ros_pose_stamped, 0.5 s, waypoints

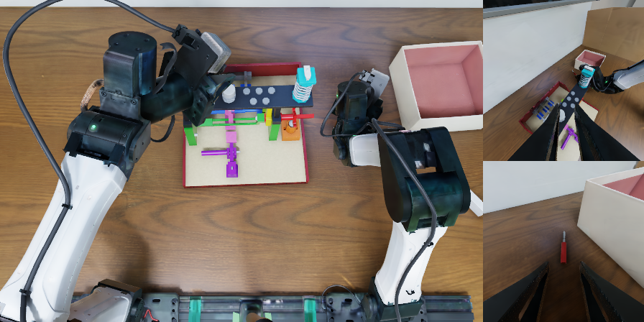R 493 -270 31, 77 -41 -49, -47 -88 0, 44. L 367 52 326, 58 -69 -44, -77 -64 0, 21. Camera 24 27 900, 32 0 -95, 0 -100 0
right_pose: {position: {x: 0.4931, y: -0.2700, z: 0.0308}, orientation: {x: 0.839, y: -0.208, z: 0.488, w: 0.123}}
right_gripper: {position: 0.0435}
left_pose: {position: {x: 0.3672, y: 0.0522, z: 0.3262}, orientation: {x: 0.768, y: -0.358, z: 0.481, w: 0.225}}
left_gripper: {position: 0.0213}

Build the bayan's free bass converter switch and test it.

right_pose: {position: {x: 0.5235, y: -0.2840, z: 0.0135}, orientation: {x: 0.840, y: -0.205, z: 0.487, w: 0.124}}
left_pose: {position: {x: 0.3671, y: 0.0522, z: 0.3261}, orientation: {x: 0.768, y: -0.358, z: 0.481, w: 0.224}}
left_gripper: {position: 0.0218}
